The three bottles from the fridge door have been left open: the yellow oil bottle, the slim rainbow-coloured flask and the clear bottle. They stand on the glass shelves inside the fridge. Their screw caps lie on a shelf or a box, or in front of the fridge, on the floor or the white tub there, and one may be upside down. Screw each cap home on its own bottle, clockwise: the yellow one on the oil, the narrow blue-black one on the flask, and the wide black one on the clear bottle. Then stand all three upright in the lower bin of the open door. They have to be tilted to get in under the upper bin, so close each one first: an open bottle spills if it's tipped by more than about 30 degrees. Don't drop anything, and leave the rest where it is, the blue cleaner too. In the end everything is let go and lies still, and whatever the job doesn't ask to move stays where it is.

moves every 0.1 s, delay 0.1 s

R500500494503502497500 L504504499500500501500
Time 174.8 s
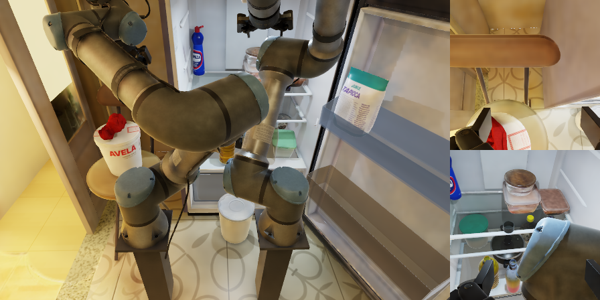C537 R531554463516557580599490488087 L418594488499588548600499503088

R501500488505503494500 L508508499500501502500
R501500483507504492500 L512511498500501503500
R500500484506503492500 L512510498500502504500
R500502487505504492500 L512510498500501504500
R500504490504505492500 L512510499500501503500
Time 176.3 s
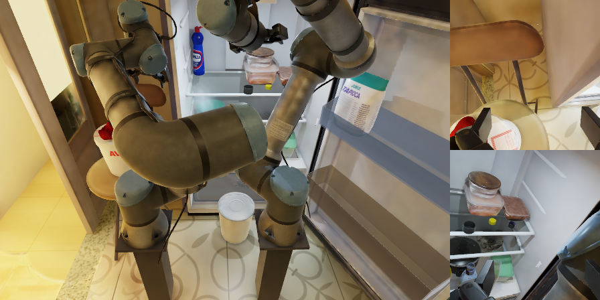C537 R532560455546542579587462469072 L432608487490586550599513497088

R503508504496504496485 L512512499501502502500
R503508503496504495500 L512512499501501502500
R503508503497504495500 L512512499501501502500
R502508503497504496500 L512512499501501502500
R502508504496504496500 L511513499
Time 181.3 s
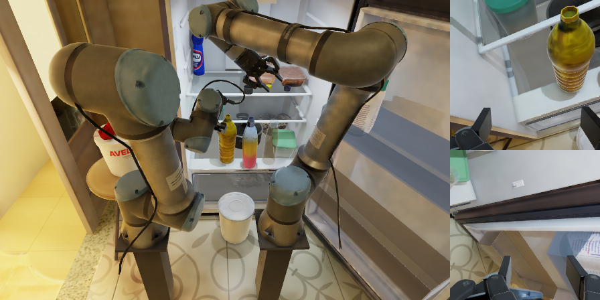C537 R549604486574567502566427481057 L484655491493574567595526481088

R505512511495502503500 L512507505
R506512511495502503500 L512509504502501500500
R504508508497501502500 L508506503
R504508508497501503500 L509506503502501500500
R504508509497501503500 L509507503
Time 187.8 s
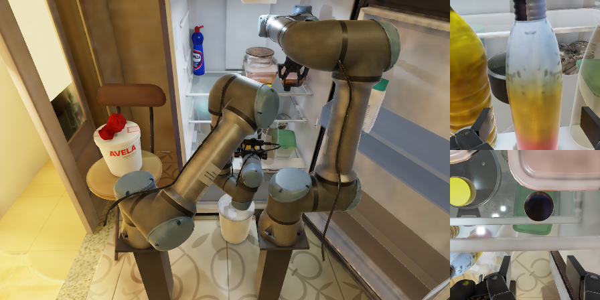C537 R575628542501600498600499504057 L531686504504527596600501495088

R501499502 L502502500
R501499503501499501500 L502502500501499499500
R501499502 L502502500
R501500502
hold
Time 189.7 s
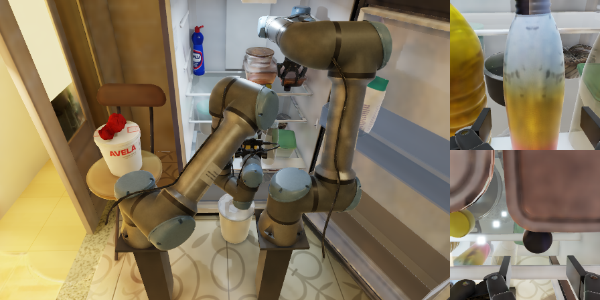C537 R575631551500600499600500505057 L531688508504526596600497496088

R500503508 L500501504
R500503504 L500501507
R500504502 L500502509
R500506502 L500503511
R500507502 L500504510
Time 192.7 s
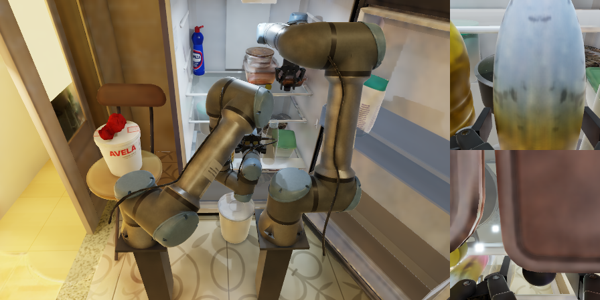C537 R575638556500600499600500505041 L532691521505526596600496496071

R500499500501500500460 L500500500500500500460
R500500499500500500468 L499500500500500500460
R500500499499500500468 L499500500500500500460
R500500500500500500468 L500500500500500500460
hold
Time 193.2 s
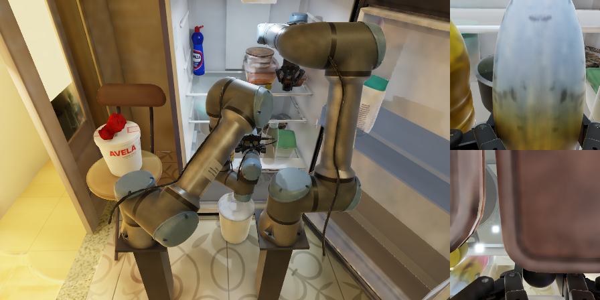C537 R575638556500600500600500505033 L532691521505526596600496496068

hold
hold
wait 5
R501493499 L500494500
R501485498 L501487500
R500479492 L502478497501501500490
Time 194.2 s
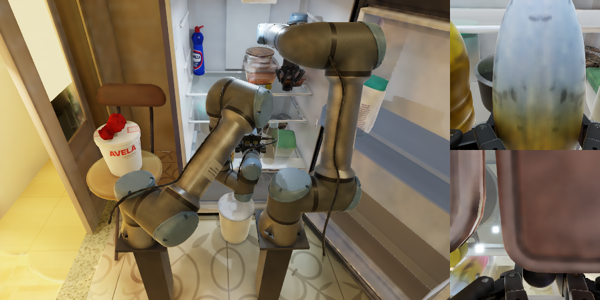C537 R575636556500600500600500505033 L532690521505526596600496496068

R500478486499500500490 L503474494501502500490
R499484482 L502477492501503500490
R499489482 L502481493
R498492483499500500490 L502485494501502499490
R498493484 L502485495
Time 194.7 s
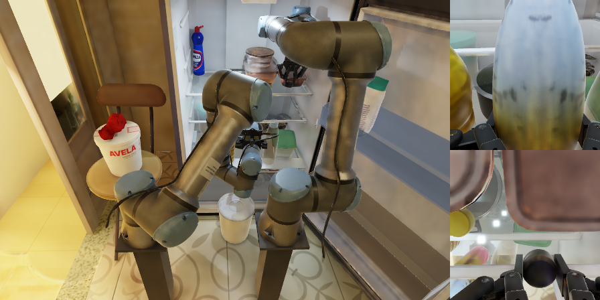C537 R575630549500600499600500505033 L533682518508526596600497493068

R498494484 L502485495502502499490
R499494486 L502486495
R499495486499500500490 L501487495502502500490
R498496485 L501488494
R498497483498500500490 L501487494501502500490
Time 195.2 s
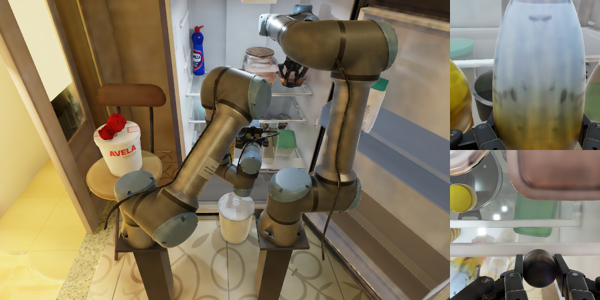C537 R575628542500600497600500505033 L534677516510524597599497490068

R498496482 L502486494501502499490
R499496483 L502486494501503500490
R498496482499500500490 L501486494
R498496483 L501486494501502500490
R498497488 L501490496
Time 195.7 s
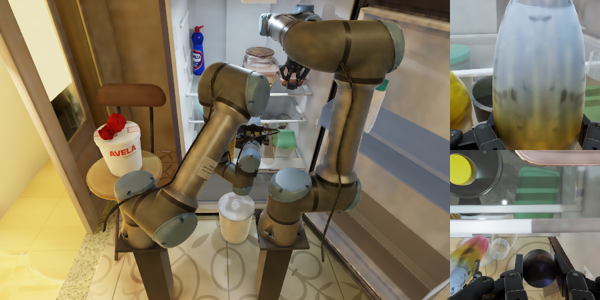C537 R575627535500600495600500505033 L535672513513524596599497487068

R499498488 L501491496501502499490
R499499487499499500490 L501491495
R499498483 L501488493502502500490
R498498483498499500490 L501487494502502500490
R498498482 L501488494502503500490
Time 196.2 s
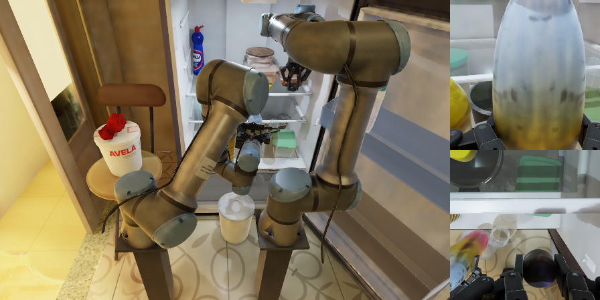C537 R575626529500600494600500505033 L535669510516522596599498484068

R498498482 L501488494
R499498482 L500488494501502500490
R499498483499500500490 L501488494
R498499488 L501491495501502500490
R498499488 L501492495
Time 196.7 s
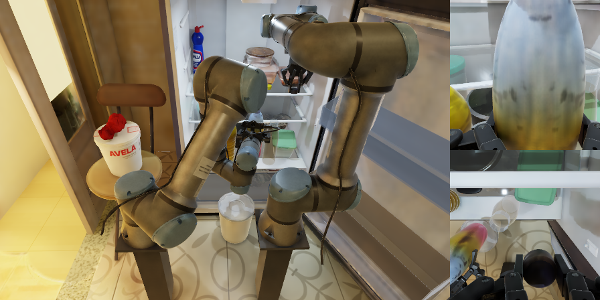C537 R575626521500600492600500505033 L536665508519522596598498481068

R498500487 L500492495501503500490
R498500483499500500490 L501491494501503500490
R498500483 L502491493501504500490
R498500483498499500490 L501491493
R498500483 L501490493501503500490
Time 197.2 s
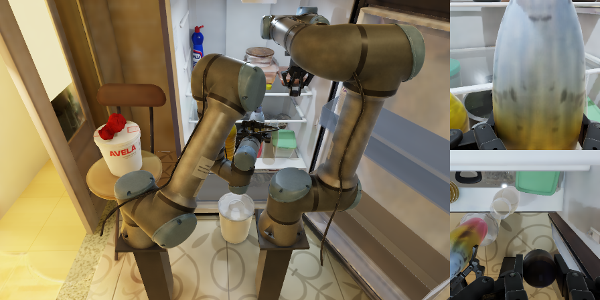C537 R575626515500600491600500505033 L537663505523521595597498477068

R498500483 L501491493
R498500482 L501491494501503500490
R498500488 L500493496
R496499489 L502499496500505500490
R494499488499499500490 L504505495498507501490
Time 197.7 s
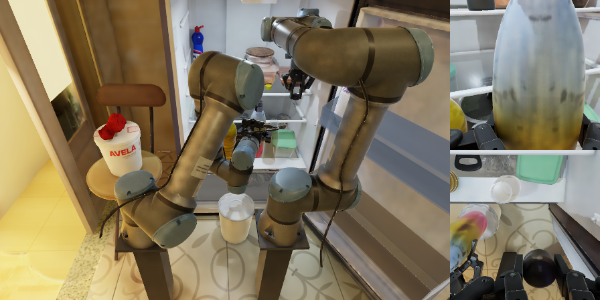C537 R574627509501600490600500506033 L538661502527521594596499473068

R493499484 L506509494498509502490
R493500484499498500490 L507510494497509502490
R494499487 L505507495499508502490
R495499486500498500490 L504505495499507501490
R496498485 L504501494500507500490
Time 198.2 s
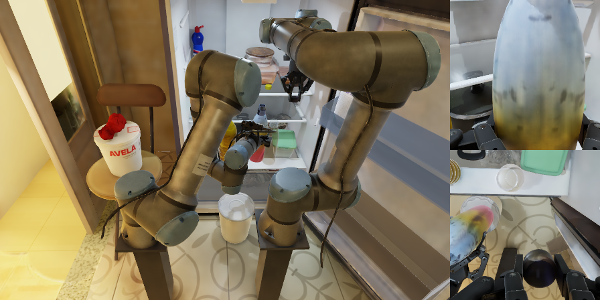C537 R572627503501599489600500508033 L541665500539525589592501460068

R496498483 L505501494499507500490
R496498483499499500490 L506501494500507500490
R496498483 L506501494500507500490
R496498483 L506501494500507499490
R496497484 L504501493500507500490
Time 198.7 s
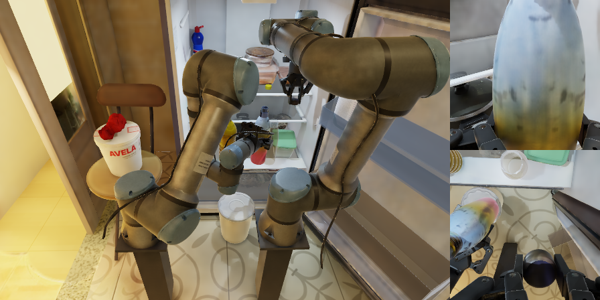C537 R570626495501599489600500510033 L543666497548526583586500450068

R496497483500499500490 L504499493500507500490
R497496483 L504499493501507500490
R497496483 L504498493500506499490
R497496484501499500490 L504497493501506499490
R497497483 L504498493500506500490
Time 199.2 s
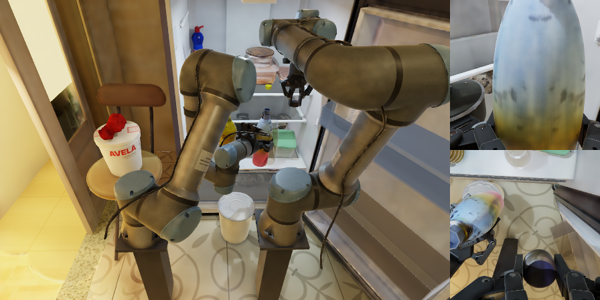C537 R569625488501599489599500511033 L546667493557527578581500441068

R497497483 L504497494501507500490
R497496483501499501490 L504499493501507500490
R496495484 L504500492501507500490
R496495484501498501490 L504501491500507500490
R496496484501498500490 L504502492500507500490
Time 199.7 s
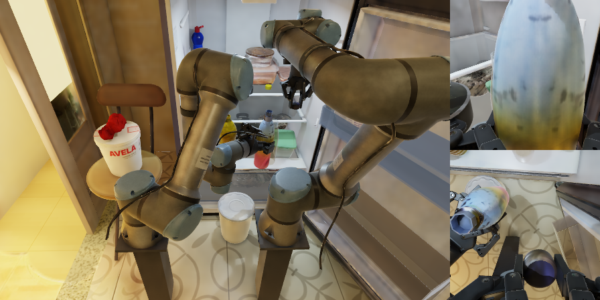C537 R568623481500600491599501512033 L548667490565527571574500432068

R496496483502498500490 L504501492500507500490
R496496483 L505501492500507500490
R497497488501499501490 L503500494500505500490
R497499489501498501490 L503500494500505500490
R497500487501497500490 L503500492501506500490
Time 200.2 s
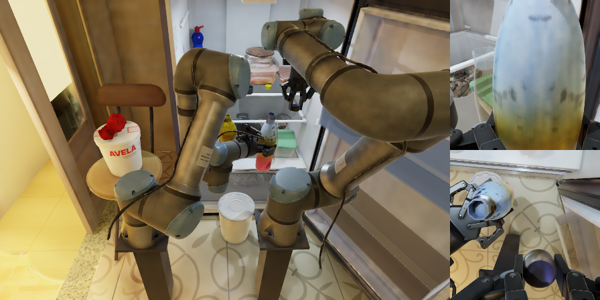C537 R566622475500600493599501515033 L550668487571527565567500426068

R496501484501497500490 L504500489501507500490
R496501483501497500490 L504500489501507499490
R495501484501497500490 L505500490500507499490
R495501483501496500490 L505500490500507500490
R496501488 L503499492500505500490
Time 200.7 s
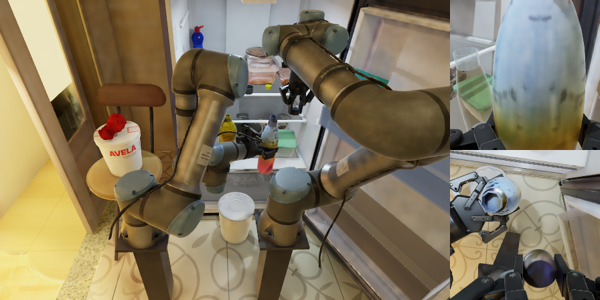C537 R565622468500600495598501520033 L552669482578527556558500419068

R497502487501497500490 L503499491500506500490
R496503487501496500490 L503500491500506500490
R495505485501495500490 L505501489500508500490
R495505486501495500490 L505501489500507500490
R495504487501496500490 L504501490500506500490
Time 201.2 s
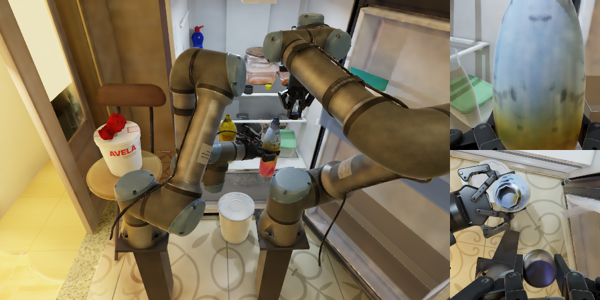C537 R563624462500600496597501525033 L555669478584527548549500413068

R496503488501496500490 L503501491500505500490
R496503490501497500490 L503501492500505500490
R498502492 L502500494500504500490
R498502493501498500490 L502500494501504500490
R498503494500497500490 L502499494501503499490
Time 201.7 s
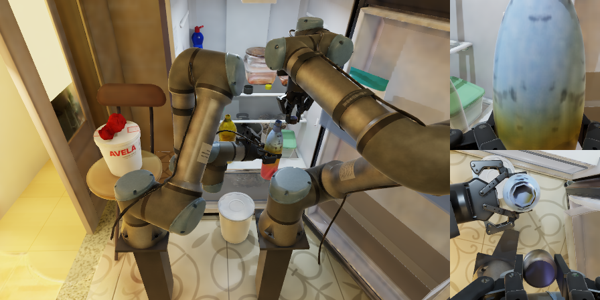C537 R561625458500600498596500529033 L556670474587527541543500410068

R497504494500497500490 L502499493501504499490
R498503494500497500490 L502499494500503499490
R498502494 L502499494500503500490
R498502495501498500490 L502499495500503500490
R498502495 L501499495501503500490
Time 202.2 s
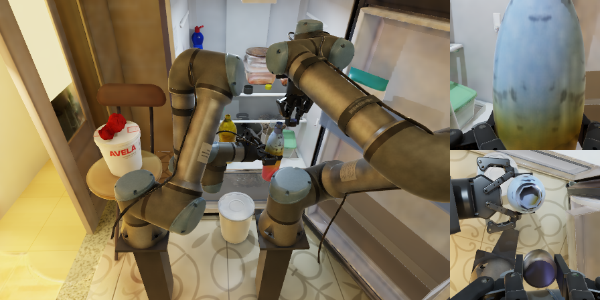C537 R560626455500600498594500533033 L557670471589527537538500408068

R499502496501498500490 L501498495501503499490
R499502496 L501498496
R499502497 L501499496500502500490
R499501497500498500490 L501499497
R499501497 L501499497500502500490
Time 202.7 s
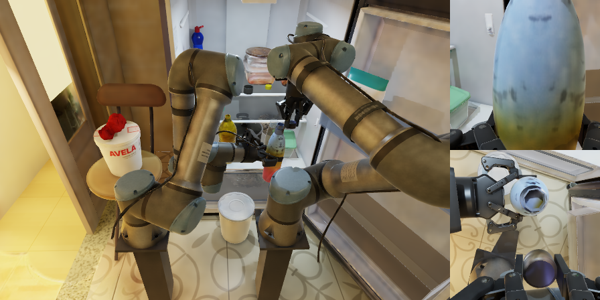C537 R560627454500600499594500535033 L558670470590527534535500406068

R499501497 L501498497
R499501497 L501498497501502499490
R499501497501499500490 L500499498
R499501497 L501499497501502500490
R499501497 L501499498
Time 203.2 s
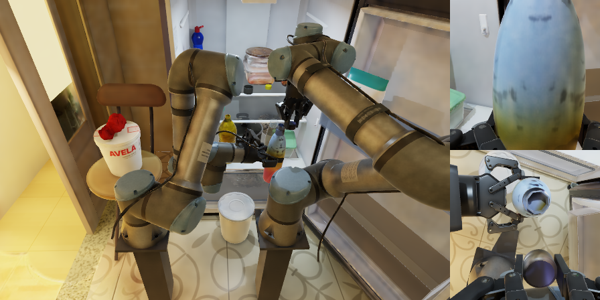C537 R559628453500600500593500537033 L558670468591526532533500406068

R500501498500499500490 L501499497500502500490
R500502497 L501498496
R499502497 L500498496500502499490
R499501497500499500490 L500499498
hold
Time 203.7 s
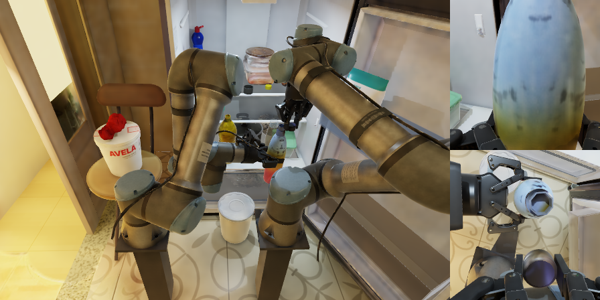C537 R559628452500600500593500538033 L559670467592526530531500405068

hold
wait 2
R499500503
R498501507
R497501511
R497501512
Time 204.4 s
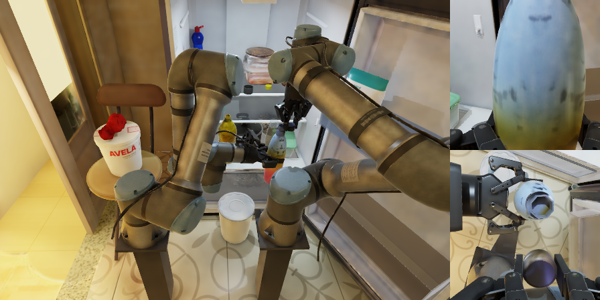C537 R559629453500600500592500539033 L559670467592526530531500405068

R496500512500500501490
R496500511
R496500511
R497500510
R497500511
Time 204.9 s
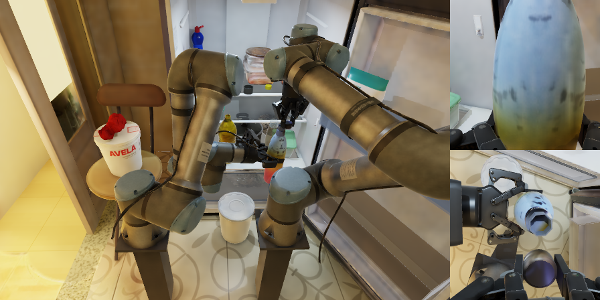C537 R557629458500600500592501539033 L559670467592526530531500405068

R497500511
R497501511
R497501511500500501490
R497500511
R497500512
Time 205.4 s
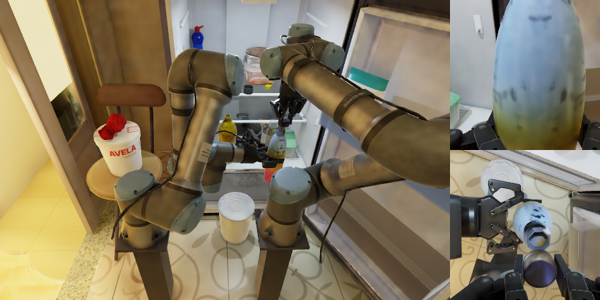C537 R556630463499600499592501539033 L559670467592526530531500405068

R497500512
R497500511
R498503506
R499507503
R500507501
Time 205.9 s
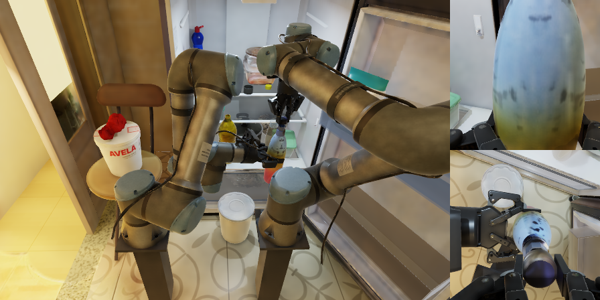C537 R555631466499600499592501539033 L559670467592526530531500405068

R500506501
R500506500
R500508500
R500507500
R500506501
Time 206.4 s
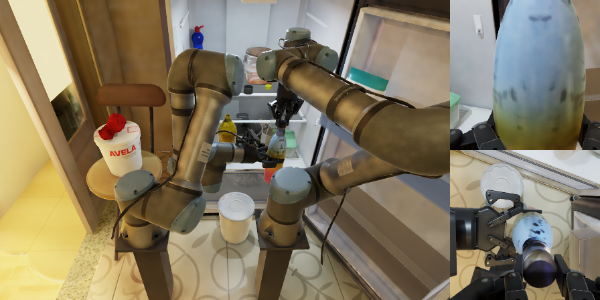C537 R555634466499600499592501539033 L559670467592526530531500405068

R500504500
R500503500
hold
R500502501
hold
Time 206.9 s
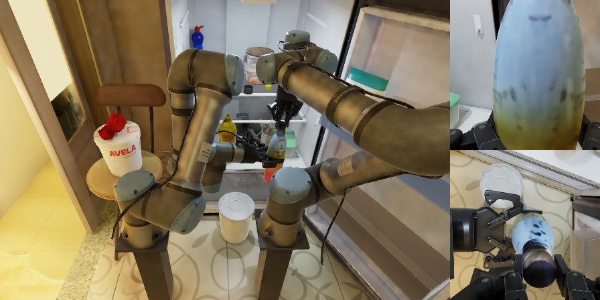C537 R555636466499600500592501539033 L559670467592526530531500405068

R500502501
hold
R500502500
hold
R500502500
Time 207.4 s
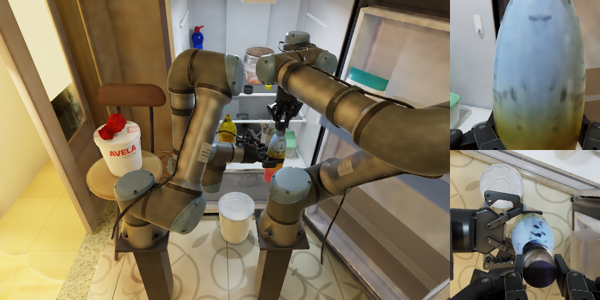C537 R554636466499600500592501539033 L559670467592526530531500405068

R500502500
R500503500
R500500500
hold
R500499500
hold
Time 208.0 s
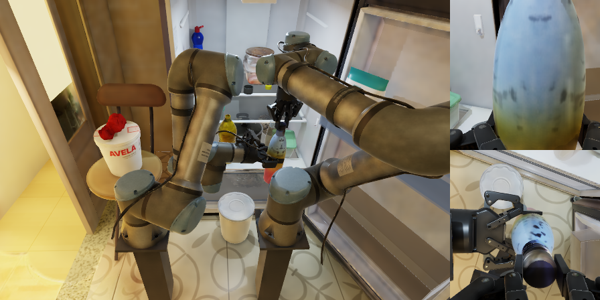C537 R554636466499600500592501539033 L559670467592526530531500405068

R500499500500505500490
R500499500500511500490
R500500500500515500490
R500500500500516500490
R500500501500515500490
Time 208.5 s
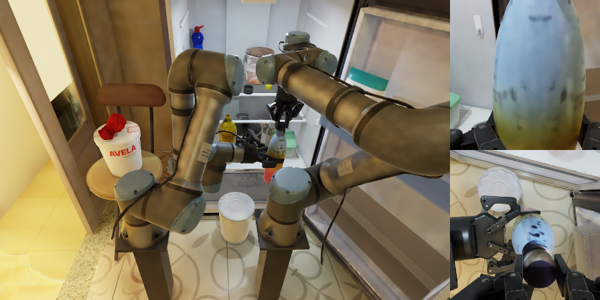C537 R554636466499600500597501524033 L559670467592526530531500405068

R500500501500516500490
R500501501500515500490
R500501501500516500490
R500502501500515500490
R500501501500515500490
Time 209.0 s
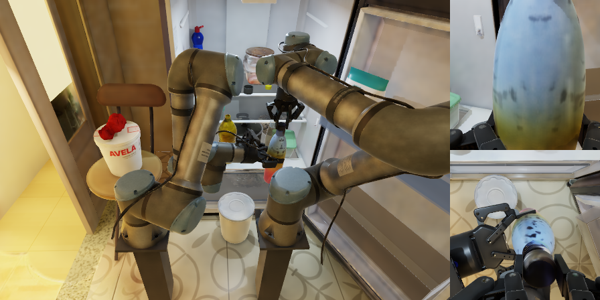C537 R554636466499600500600501500033 L559670467592526530531500405068

R500502501500515500490
R500502501500516500490
R500502501500516500490
R500502501500516500490
R500502501500515500490
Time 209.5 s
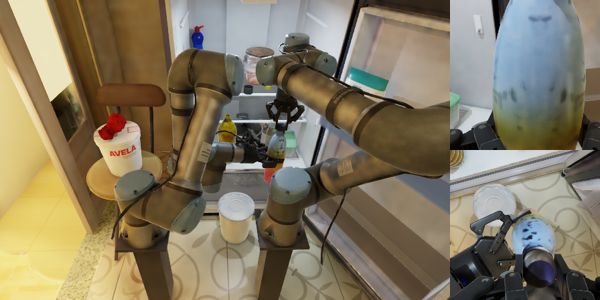C537 R554637466499600500597501477033 L559670467592526530531500405068

R500502501500515500490
R500502501500515500490
R500501500500516500490
R500501500500516500490
R500501500500516500490
